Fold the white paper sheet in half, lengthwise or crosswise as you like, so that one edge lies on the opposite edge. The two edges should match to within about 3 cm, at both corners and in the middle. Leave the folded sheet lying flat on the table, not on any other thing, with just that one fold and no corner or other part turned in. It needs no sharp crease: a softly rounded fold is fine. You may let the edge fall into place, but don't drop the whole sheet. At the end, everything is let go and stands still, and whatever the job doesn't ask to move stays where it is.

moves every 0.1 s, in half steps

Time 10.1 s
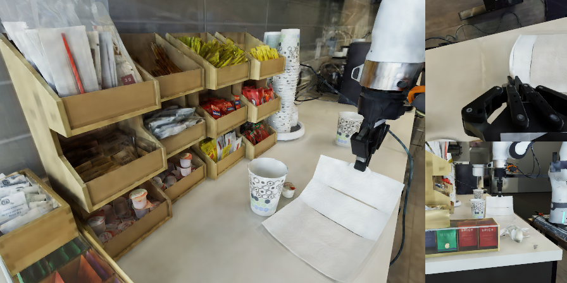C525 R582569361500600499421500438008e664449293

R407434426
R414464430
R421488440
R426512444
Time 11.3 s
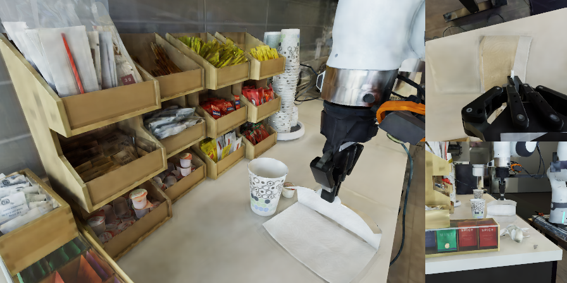C525 R552568334501600499421500438008e651450296

R442566478
R438578477
R439590475
R441598477
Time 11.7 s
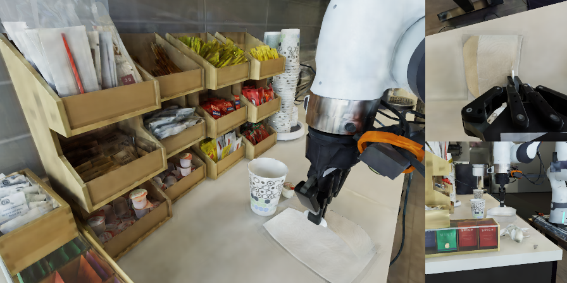C525 R545577329501600499421500439008e644452300

R453578487
R463570494
R470562498
R476546501503498503527
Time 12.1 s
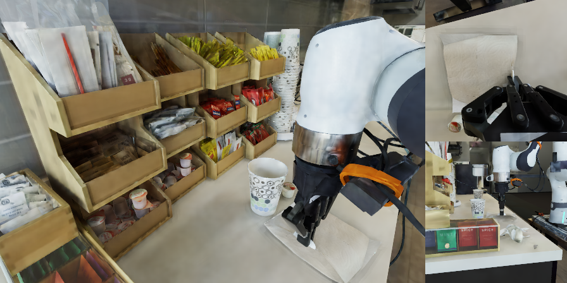C525 R542587327501600498421500439009e636454304

R480532503503498503527
R482520504503498503525
R484512504504498504516
R487486507504498504506
